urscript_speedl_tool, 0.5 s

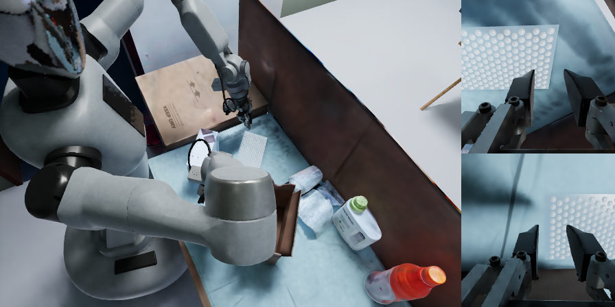R -23 935 354, 3 100 6, 27 -7 96, 28. L 80 937 706, 27 96 -8, 27 0 96, 30. Camera 1005, 0 86 52, 100 0 0

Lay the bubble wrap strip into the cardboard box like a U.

speedl(in_tool([-0.052, -0.002, 0.094, -0.01, 0.00, -0.02]), a=5) # right
rq_move(183) # right
speedl(in_tool([-0.022, 0.010, 0.102, -0.01, 0.03, 0.00]), a=5) # left
rq_move(181) # left
